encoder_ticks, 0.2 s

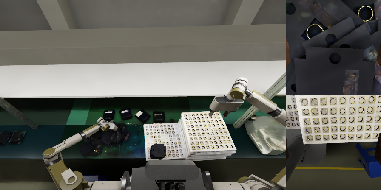R joints 28 39 -103 -67 -107 -125, 423 -370 528, 0 0 -100, 1 -100 0, 84. L joints 30 42 -86 -64 53 -25, 552 400 75, 24 -10 -97, -35 -94 1, 83. Camera -48 70 1342, 62 3 -79, 1 -100 -3
2368,2494,874,1285,832,623,84,2385,2524,1065,1318,2653,1766,83

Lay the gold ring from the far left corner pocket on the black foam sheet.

2366,2491,870,1284,834,625,84,2370,2500,988,1378,2650,1658,84
